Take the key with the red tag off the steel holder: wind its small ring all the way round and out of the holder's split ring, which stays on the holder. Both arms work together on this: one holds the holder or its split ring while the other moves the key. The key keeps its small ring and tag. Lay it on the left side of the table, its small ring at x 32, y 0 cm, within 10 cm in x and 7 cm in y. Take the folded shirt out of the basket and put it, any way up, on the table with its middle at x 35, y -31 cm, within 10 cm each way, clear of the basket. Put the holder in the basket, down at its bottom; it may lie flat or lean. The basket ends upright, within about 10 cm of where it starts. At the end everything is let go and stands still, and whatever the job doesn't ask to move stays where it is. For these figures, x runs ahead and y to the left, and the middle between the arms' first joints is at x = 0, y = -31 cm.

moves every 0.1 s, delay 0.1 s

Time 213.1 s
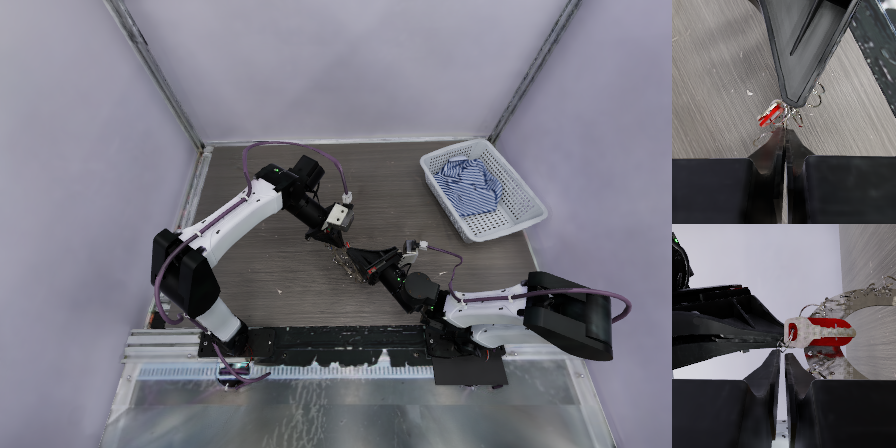C559 R503667333442501581496600496005 L500667334574557464457498410002

hold
hold
hold
hold
hold
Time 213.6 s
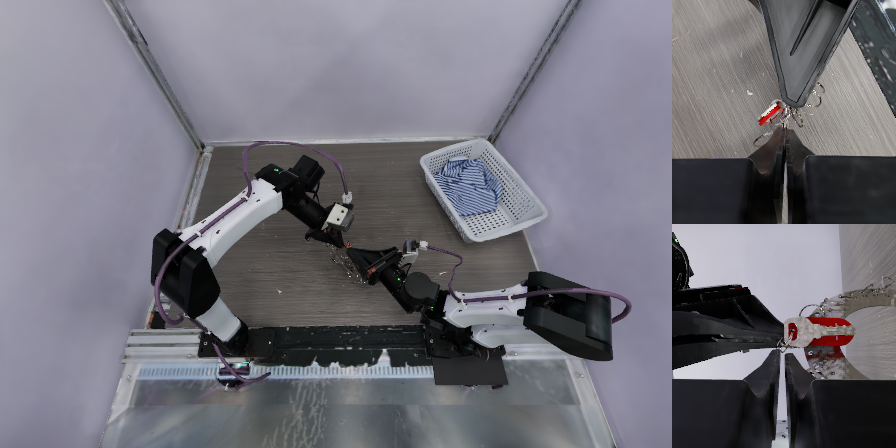C559 R503667333442501581496600496005 L500667334574557464457499410002

hold
hold
hold
hold
hold
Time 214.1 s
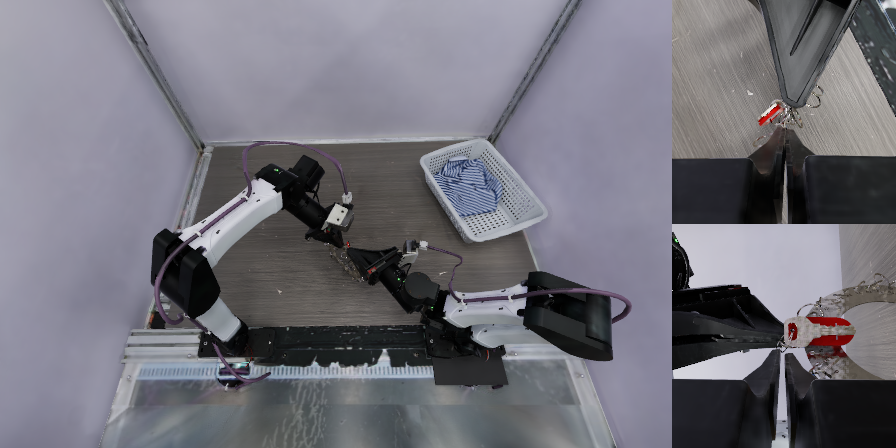C559 R503667333442501581496600496005 L500667335574557464457499410002

hold
hold
hold
hold
hold
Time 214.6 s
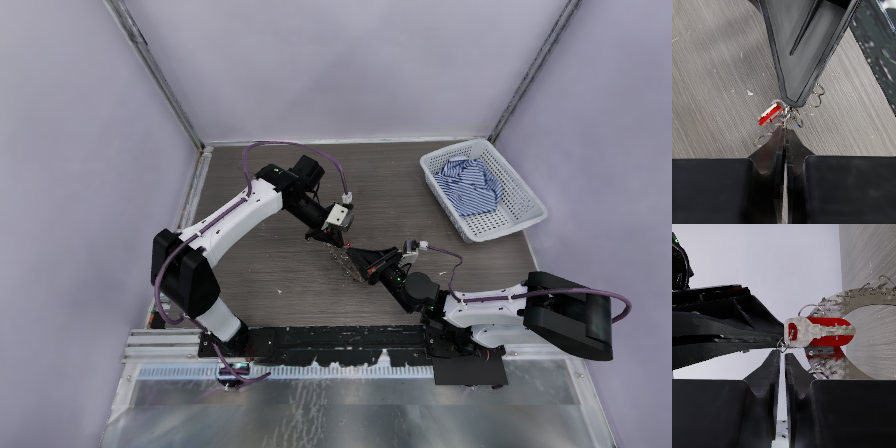C559 R503667333442501581496600496005 L500667335574557464457499410002

hold
hold
hold
hold
hold
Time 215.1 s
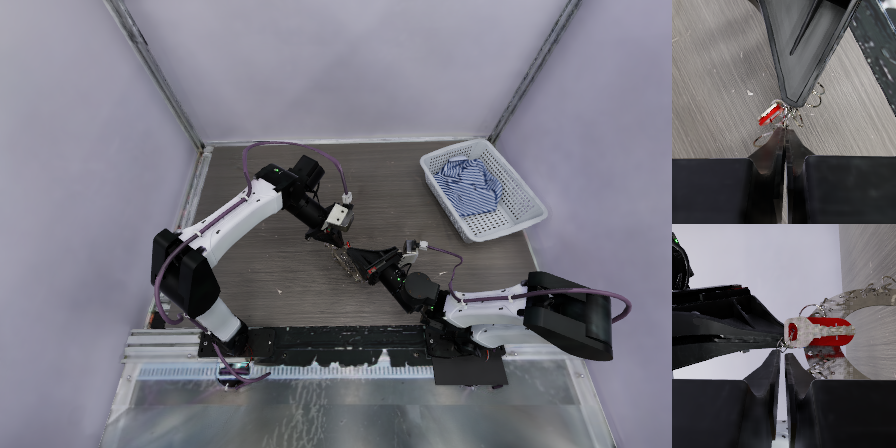C559 R503667333442501581496600496005 L500667335574557464457499410002

hold
hold
hold
hold
hold
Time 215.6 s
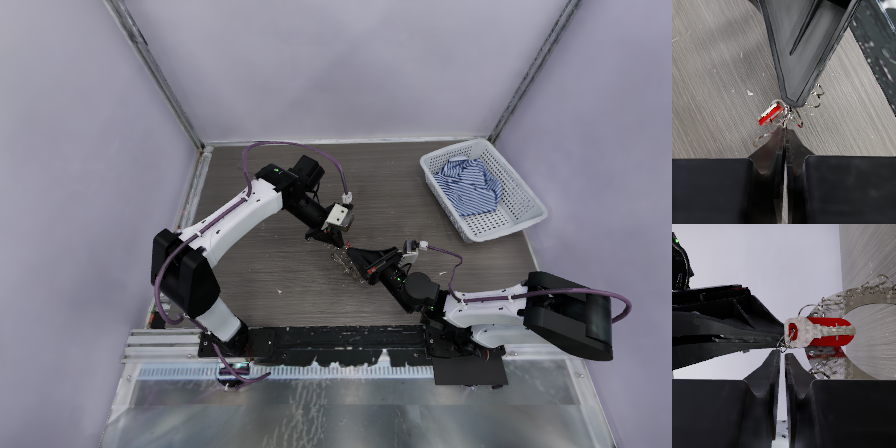C559 R503667333442501581496600496005 L500667335574557464457499410002

hold
hold
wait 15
R500501500500500500511
R500501500500500500511
R500501500500500500508
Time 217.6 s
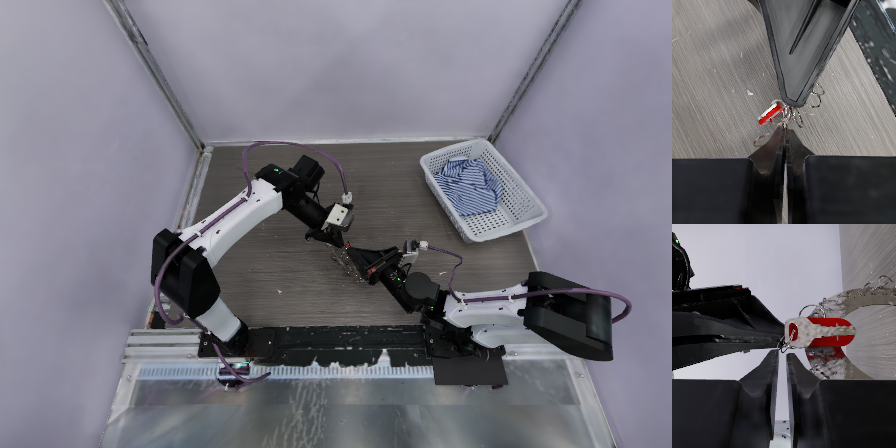C559 R503666333442501581496600496012 L500667335574557464457499410002

hold
hold
hold
R500501500496501502500
R501501500492502504500
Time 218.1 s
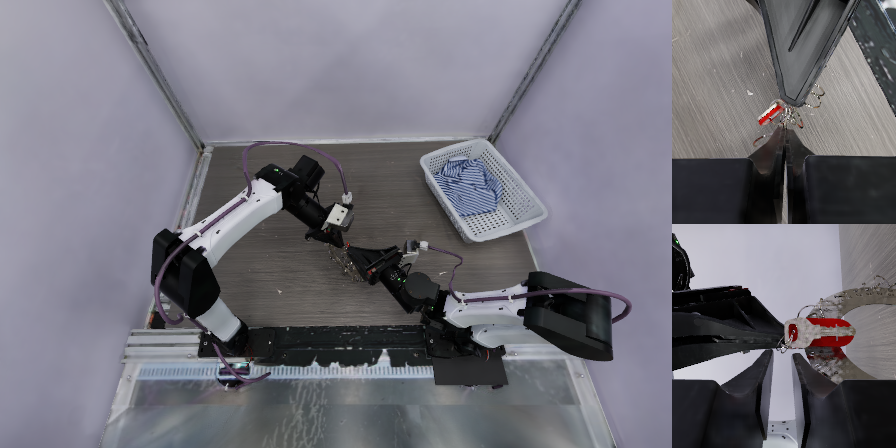C559 R503667333442501582496600496016 L500667334574557464457499410002

R501501501488504506500
R500500501485504507500
R498499501484504508500
R497499503484504508500
R497499503484505509500
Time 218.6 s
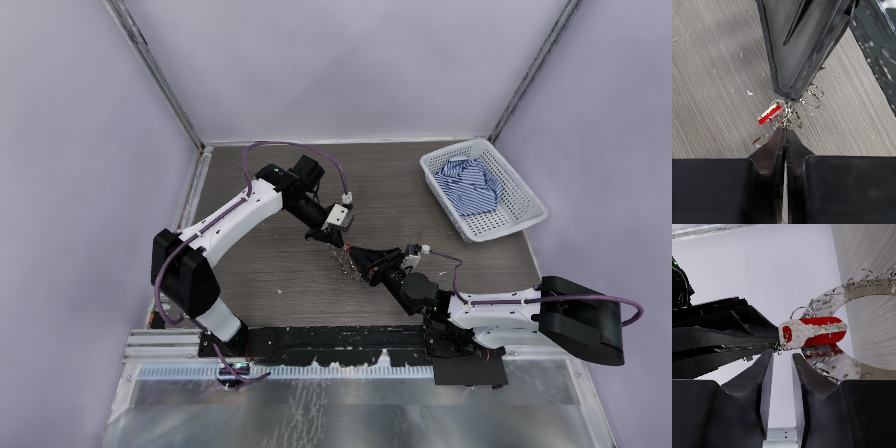C559 R504667333445508583490598484016 L500667334574557464457499410002

R497499502483505509500
R497498501487504507500
R498497501491503505500
R498496501495502503500
R497496501497501502500
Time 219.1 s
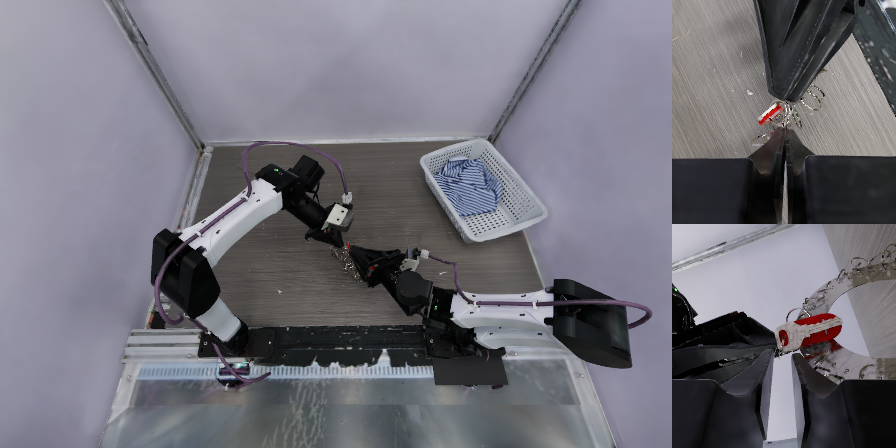C559 R505669333448516584482594471016 L500667334574557464457499410002

R496494501
R496493501
R496494500
R497495500
R499497500
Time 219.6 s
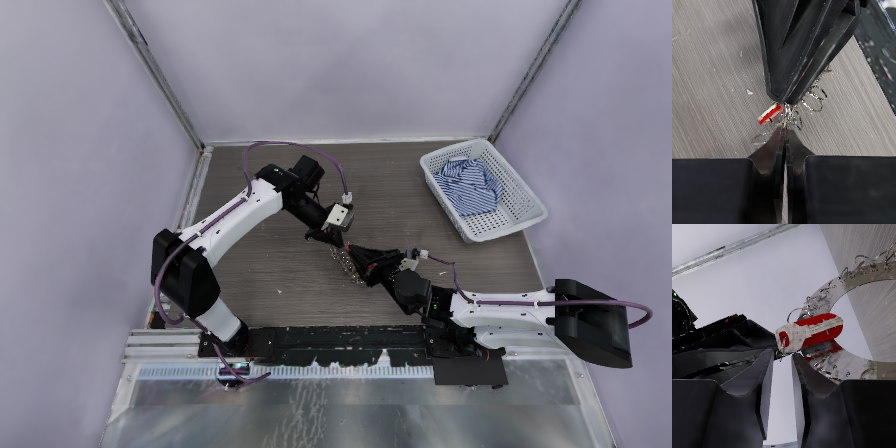C559 R504668334449518584482593469016 L500667335574558464457499410002

R500498500
R500498501
R500497501
R500498500
R500498500
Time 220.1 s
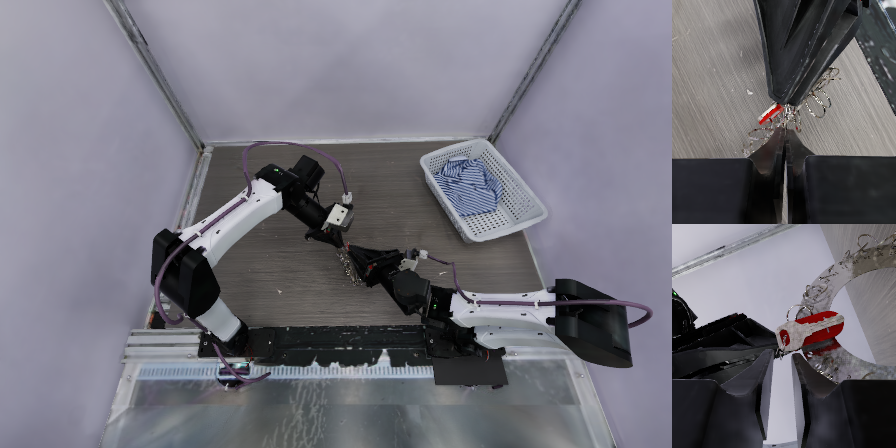C559 R504668334449518584481593469016 L500667335574558464457499410002

hold
hold
hold
hold
hold
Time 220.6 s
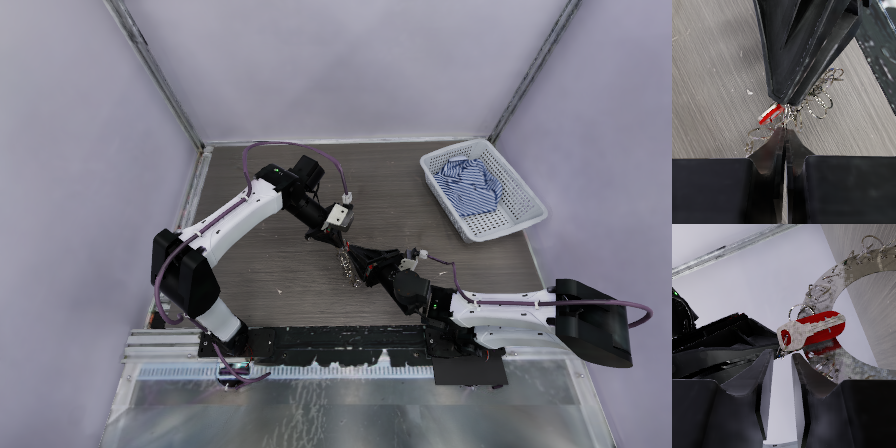C559 R504668334449518584481593469016 L500667335574558464457499410002

hold
hold
hold
hold
hold
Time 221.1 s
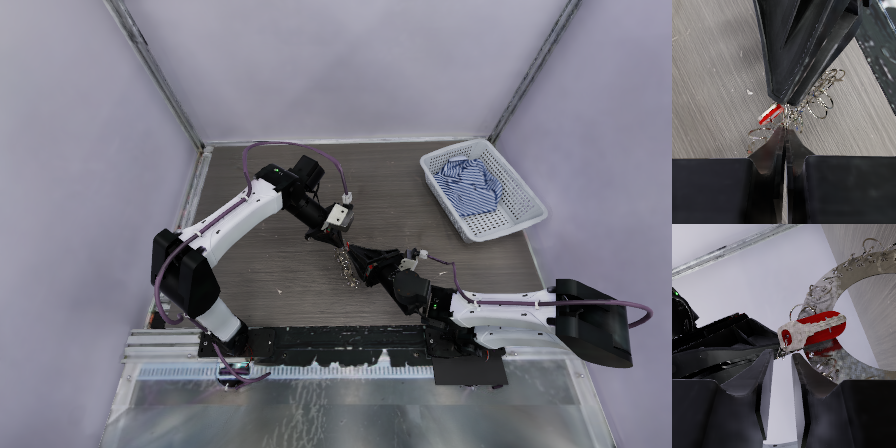C559 R504668334449517584481593469016 L500667335574558464457499410002

hold
hold
hold
hold
hold
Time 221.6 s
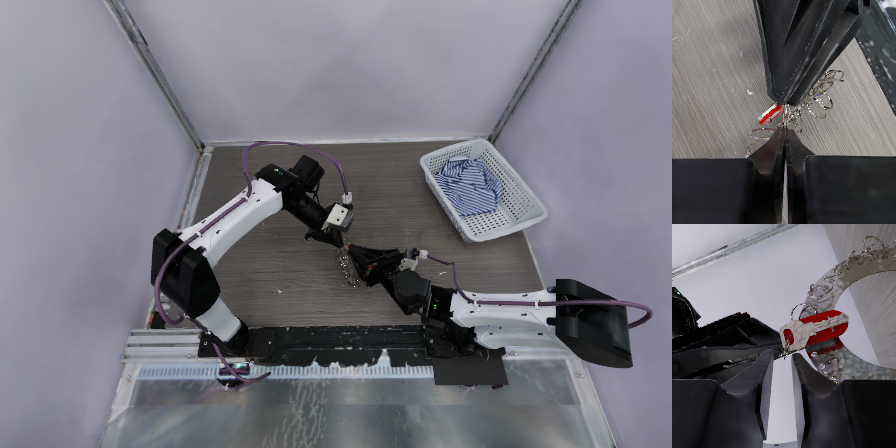C559 R504667334449517584480593469016 L500667335574558464457499410002

hold
hold
hold
hold
hold
hold
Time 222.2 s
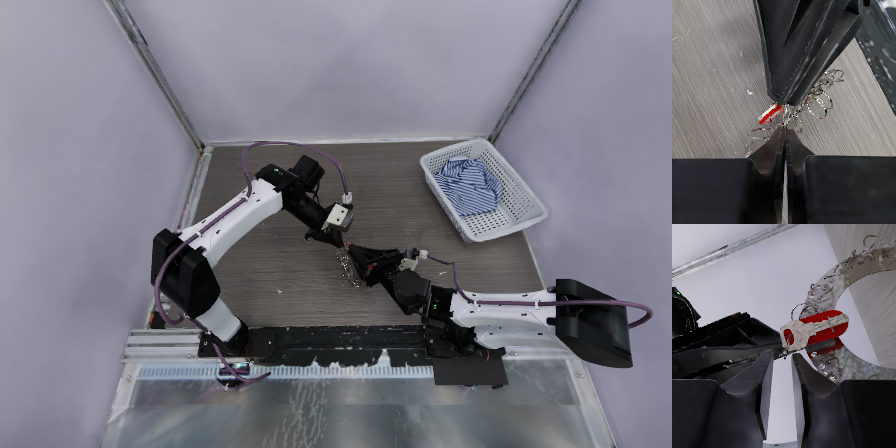C559 R504667334449517584480593469016 L500667335574558464457499410002

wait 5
R499500501
R497500501
R496500501
R496500501
R496500501
R496499502
R497499502
R497499502
hold
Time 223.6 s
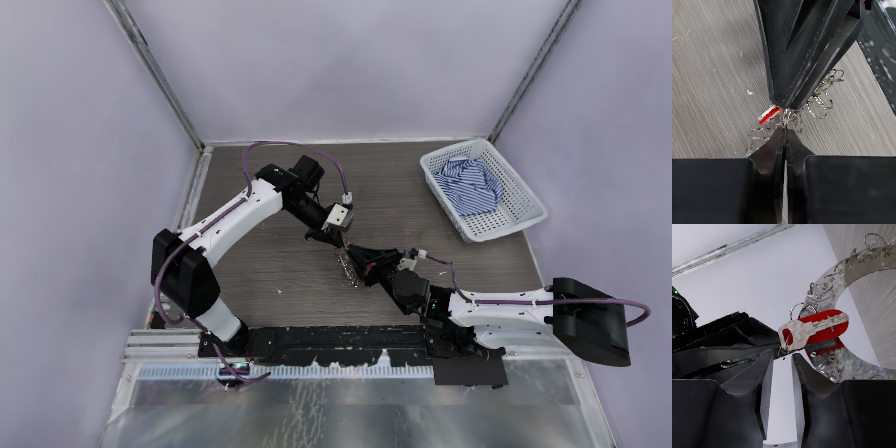C559 R503667334449517584481593469016 L500667335574558464457499410002

hold
hold
hold
hold
R500499500500500500494
R500498500500500500494
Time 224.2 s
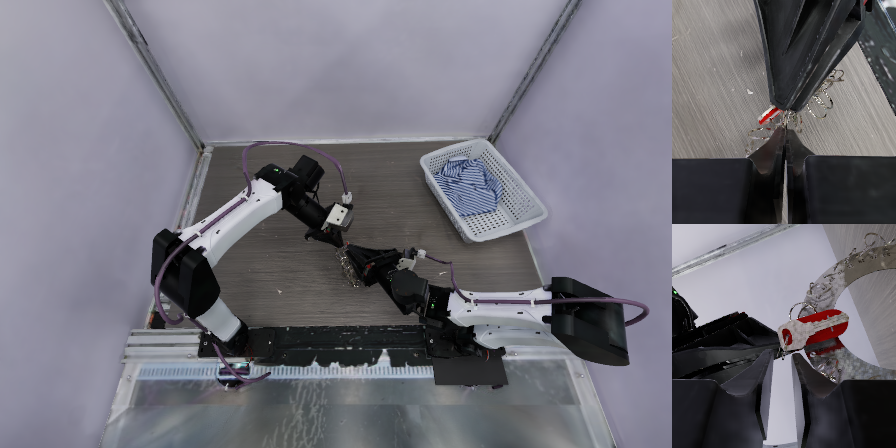C559 R503668334449517584481593469015 L499667335574558464457499410002

R500498500500500500492
R500497500
R500497500
R500498500
R500498500
